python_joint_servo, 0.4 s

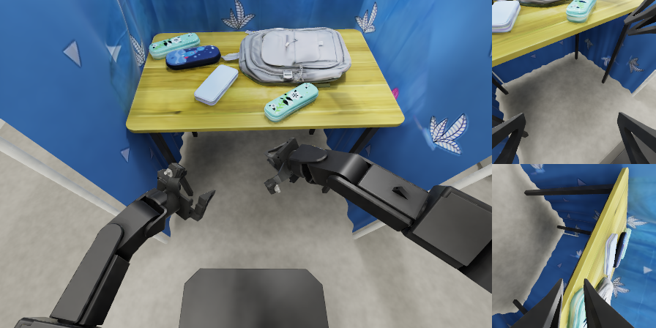R joints -25 27 56 -90 55 29 -2, 546 -37 75, 53 62 -58, 38 44 81, 21. L joints -12 -19 -7 97 14 -26 -22, 466 160 63, 71 -50 -50, -57 -82 1, 99. Torso joints 38. Base. Camera 217 24 599, 50 1 -87, 1 -100 -1
right.servo_j([-0.441, 0.479, 0.977, -1.570, 0.962, 0.511, -0.032])
right.gripper.move(0.021)
left.servo_j([-0.202, -0.327, -0.123, 1.688, 0.240, -0.445, -0.379])
left.gripper.move(0.099)
torso.move(0.038)
base.move(0.000, 0.000, 0.000)

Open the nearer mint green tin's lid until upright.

right.gripper.move(0.022)
left.servo_j([-0.205, -0.327, -0.123, 1.688, 0.240, -0.445, -0.379])
base.move(0.014, -0.001, -0.014)
